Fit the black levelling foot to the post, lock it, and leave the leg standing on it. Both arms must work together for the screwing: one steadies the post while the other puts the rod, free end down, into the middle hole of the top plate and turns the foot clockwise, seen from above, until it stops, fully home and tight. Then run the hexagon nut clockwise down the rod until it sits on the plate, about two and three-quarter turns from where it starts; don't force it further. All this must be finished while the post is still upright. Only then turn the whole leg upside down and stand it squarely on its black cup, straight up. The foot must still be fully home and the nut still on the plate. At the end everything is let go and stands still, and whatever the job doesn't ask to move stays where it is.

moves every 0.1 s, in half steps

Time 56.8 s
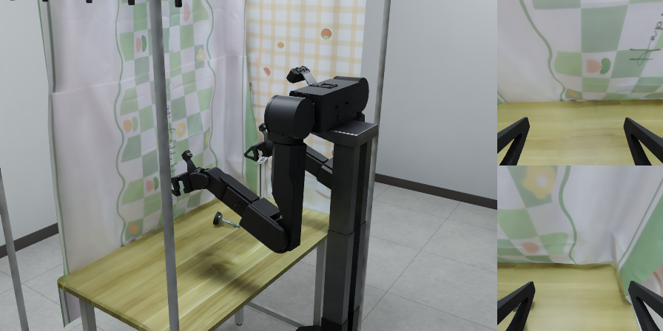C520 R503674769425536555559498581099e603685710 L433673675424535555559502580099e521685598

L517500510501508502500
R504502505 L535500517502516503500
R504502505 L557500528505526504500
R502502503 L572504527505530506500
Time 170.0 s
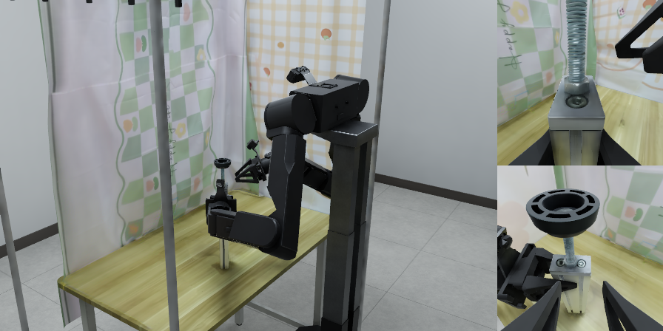C520 R488662662408539498498500600043e577686708 L477679661503500600600500497030e513658551

R507502500
R506502498
R506502498
hold
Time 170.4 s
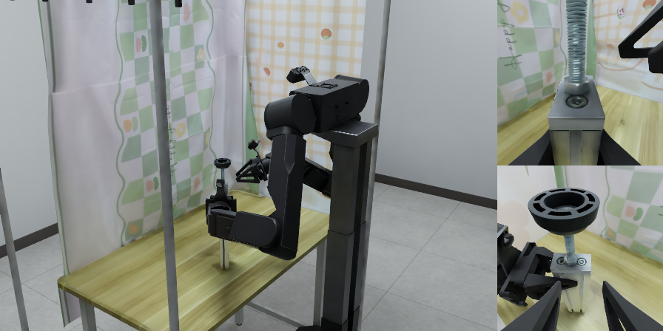C520 R489662662408539498497500600043e578686708 L477679661503500600600500497030e513658551

hold
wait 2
R502510526500510500500 L504482502501502502490
R502518550502518499500 L507466503502502503490
R503526569502524499500 L504456505506500508490
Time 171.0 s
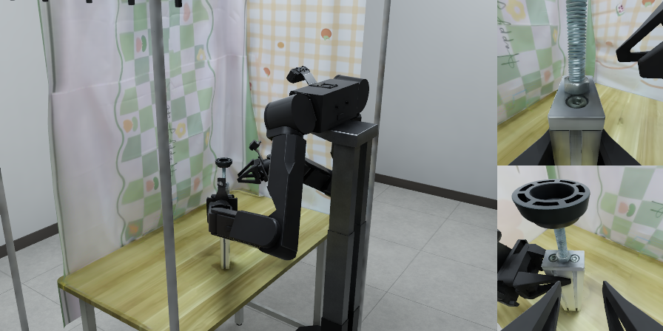C520 R490664667408539504504500600043e581686709 L478678661504502600600500496030e513658550

R499524580502528499500 L500448503509498513490
R500526582502528499500 L496444505510498517490
R497518554502518499500 L493452500508498514490
R498522556503518498500 L490462500507494520490
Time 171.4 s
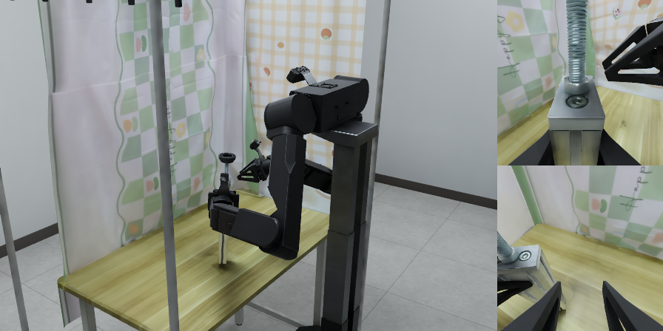C520 R491666678409538516517500598043e585686711 L479674662504500600600506496030e514657550

R498522568503524500500 L488472501506492525490
R500528584503530500500 L487470502509490526490
R498524556503518498500 L492466506510494517490
R497522554503518498500 L492468506509494519490
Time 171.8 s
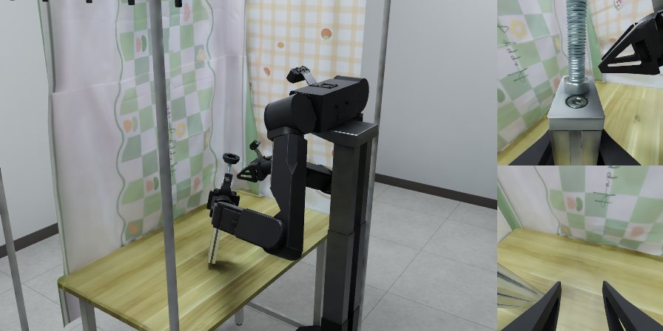C520 R491670691412538530532500595043e588686712 L478675663500501600598521500030e517659551

R499522570502524499500e515500497 L491472504507494527490
R500528584502528499500e516500495 L488472504508492529490
R501522556500520497500 L492468503509494519490
R500522554502518496500 L492470503507494517490
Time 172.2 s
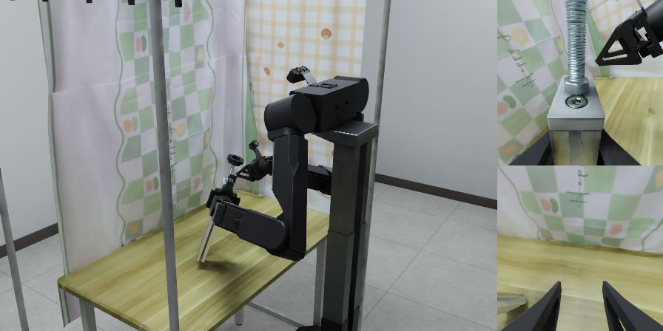C520 R491673702417537542545500589043e591686712 L477675663497502600594534503030e519660552

R499524567502524499500 L491474504506492525490
R500528584502528499500 L489476505506492528490
R498522556502518499500 L492470503507494520490
R497520557502518499500 L492470503507494520490
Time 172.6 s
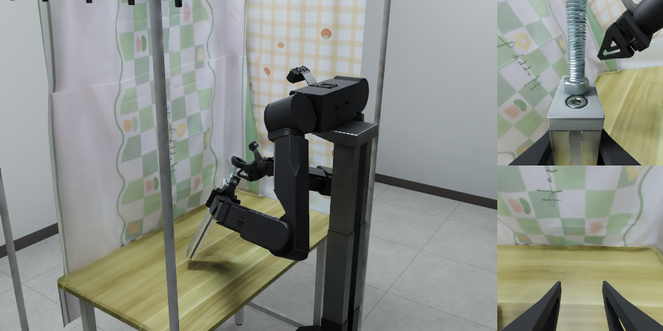C520 R492676713424536554558499582043e591686713 L476676664493502600588547505030e521661553

R498520568502524499500 L492474503504494526490
R497524584502528499500 L492476506506492528490
R491514559503518500500 L496472505507496520490
R491510559501518502500 L497474507507496517490
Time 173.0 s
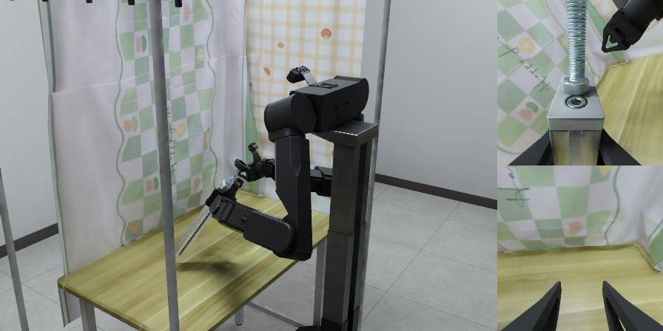C520 R493681725433536565569497573043e591686714 L475677664489503599580559507030e523663554

R495512571500524503500 L495476506506494525490
R493514586501528502500 L493478507504492529490
R490506554500518500500 L499476506506496518490
R491500546498516504500e483502493 L496478505504496522490
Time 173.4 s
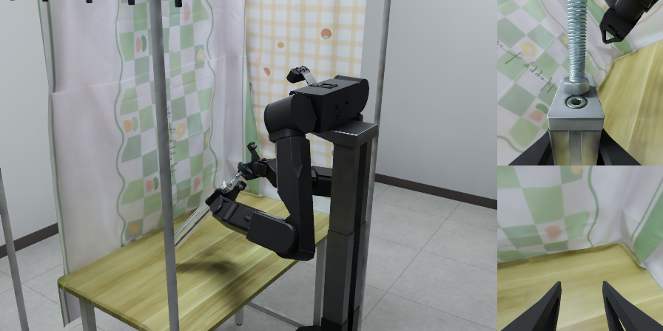C520 R493683736442535574578497563043e589686715 L474678665485503599570571508030e525664555

R495496551496518508500e481502491 L493482507501492536490
R496500542496514505500 L491484509501490539490
R492498523500506503500 L491486509500490537490
R490496510 L489492505498490538490
